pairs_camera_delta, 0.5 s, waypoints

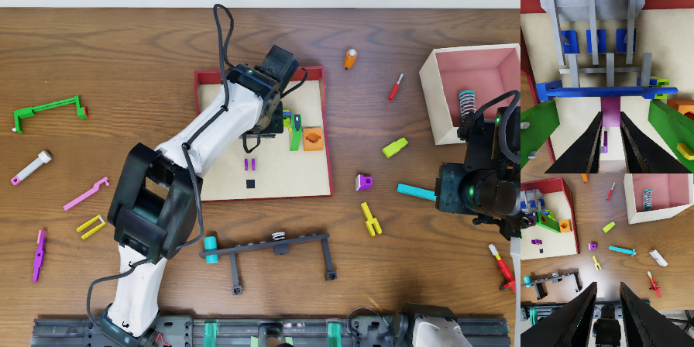R 291 19 662, 2 -4 100, 100 7 -2, 31. L -8 -96 911, -2 11 99, 100 -3 2, 23. Camera 900, 0 -32 -95

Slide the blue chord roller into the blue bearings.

R: position x=+0 y=+0 z=+0 rotation rx=+0.0 ry=+0.1 rz=+0.0 grip=-1 | L: position x=+1 y=+3 z=+13 rotation rx=-0.1 ry=+0.0 rz=-0.1 grip=-23
